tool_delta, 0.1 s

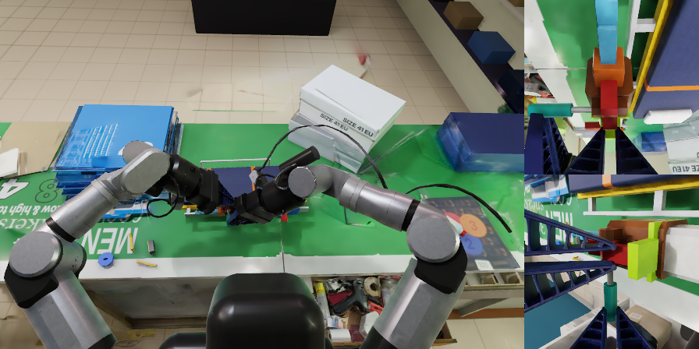R -55 760 389, -70 71 4, 71 70 8, 10. L -56 746 445, 61 79 8, -9 -2 100, 11. Camera 922, 3 81 59, 100 -4 0

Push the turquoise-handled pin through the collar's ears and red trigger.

R505500500500500500490 L500500500500500500489
